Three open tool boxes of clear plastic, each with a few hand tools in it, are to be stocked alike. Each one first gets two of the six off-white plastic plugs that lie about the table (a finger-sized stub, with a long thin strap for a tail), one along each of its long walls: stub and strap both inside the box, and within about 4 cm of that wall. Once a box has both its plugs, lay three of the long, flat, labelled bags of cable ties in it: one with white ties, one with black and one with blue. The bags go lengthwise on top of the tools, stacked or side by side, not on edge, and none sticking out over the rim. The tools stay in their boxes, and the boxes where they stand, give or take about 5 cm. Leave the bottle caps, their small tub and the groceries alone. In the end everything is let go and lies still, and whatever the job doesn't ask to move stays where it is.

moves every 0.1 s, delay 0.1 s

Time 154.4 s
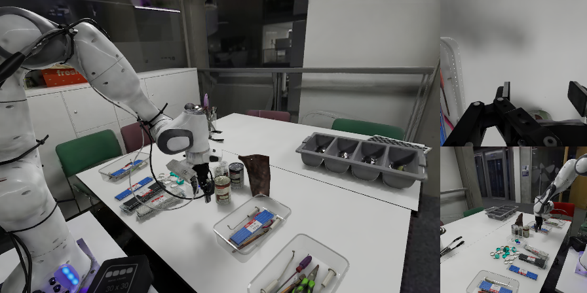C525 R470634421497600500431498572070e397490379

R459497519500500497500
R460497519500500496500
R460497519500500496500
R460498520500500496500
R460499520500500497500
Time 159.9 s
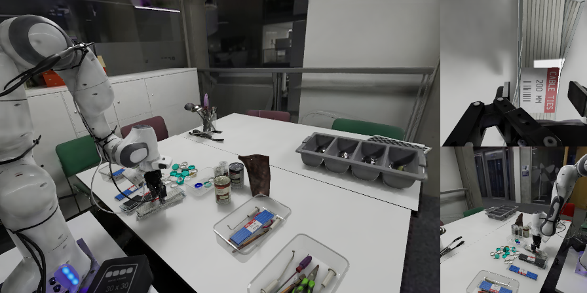C525 R421650441500600500429500571070e389491388

hold
hold
R500500499500500500460
R500500499500500500460
R500499499500500500460
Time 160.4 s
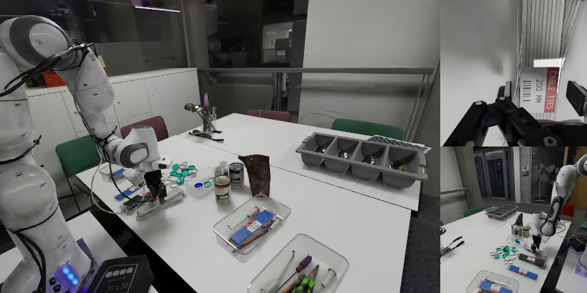C525 R421650442500600500429500571061e389491389

R500499499500500500460
R500499499500500500460
R500499499500500500460
R501484498500500500460
R501468497
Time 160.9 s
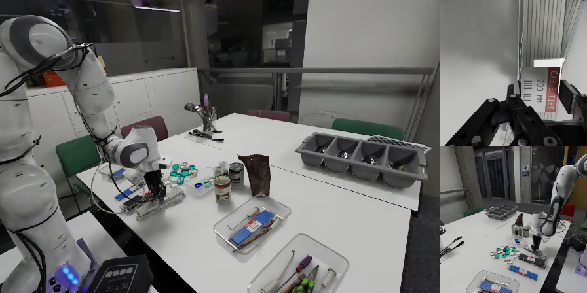C525 R421650442500600500429500571048e388491388

R507457489
R511449480
R517452469
R520459460
R522469454
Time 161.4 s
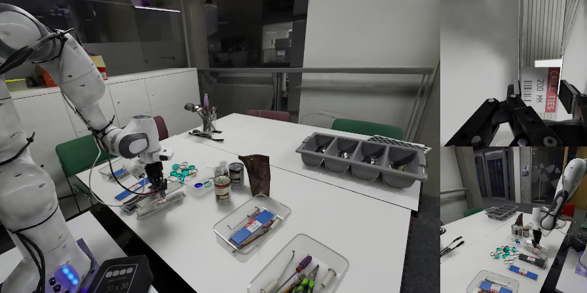C525 R426639439501600500430501572048e383487378

R522476453
R523482453
R524485455
R525487456500499501490
R526488457
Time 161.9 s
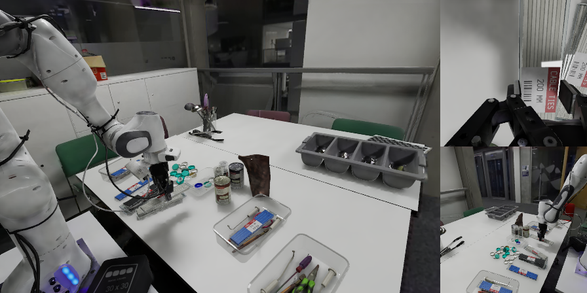C525 R436633424501600500431500573048e379484368

R526490457
R527491458
R527493459
R528493460
R530493462
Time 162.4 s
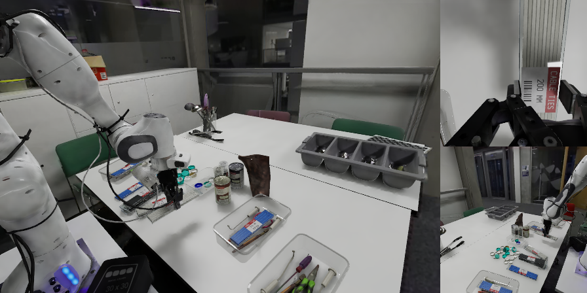C525 R448632409501600501432500573048e380484363

R533494463
R535495464
R536496465499498502490
R537498465
R538499466
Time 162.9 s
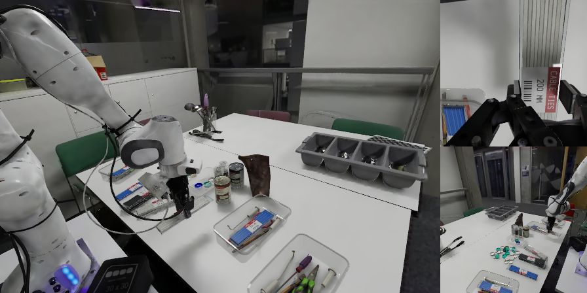C525 R460631395502600501432500573048e383484362

R539500467
R539500469499499502490
R540500471
R540500472
R541500473501499503490
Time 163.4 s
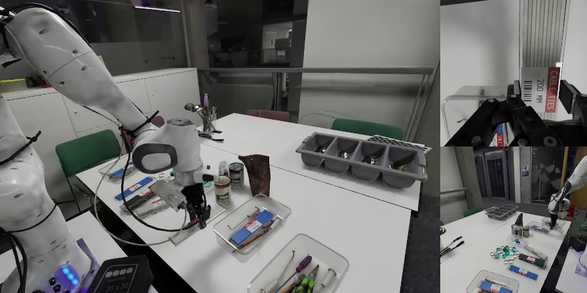C525 R474630383503600499432502573048e389486364

R542501473501499503490
R542501474501500503490
R543501475501500503490
R544501476501499503490
R544501477502499503490
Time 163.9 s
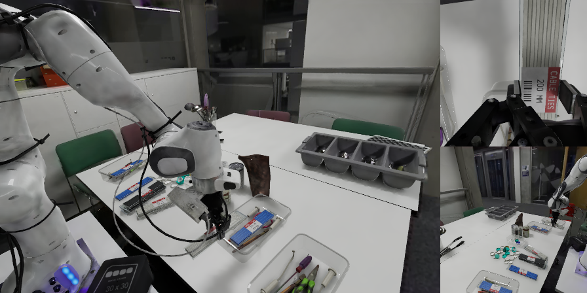C525 R488630371502600498433503574048e399489367

R545501478502499503490
R546501478502499503490
R547501480502499502490
R547502481503499502490
R548503482503499502490
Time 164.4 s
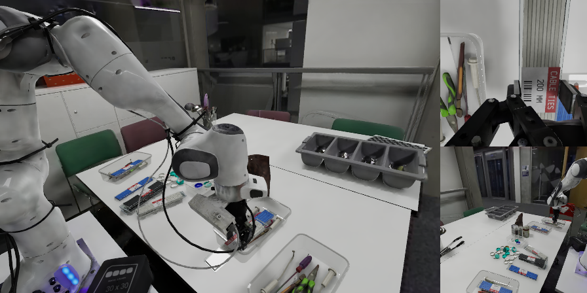C525 R504630361502600497433503574048e409494369

R548503483503499502490
R549504485504499502490
R550504487504499502490
R551505488504499502490
R552506489504499502490
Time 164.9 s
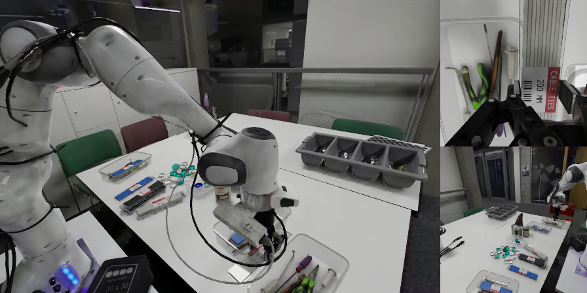C525 R519630352502600496434504575048e420501370

R552509490504498502490
R552511490505498502490
R549518492505498501490
R545523494505499501490
R533520499505499501490
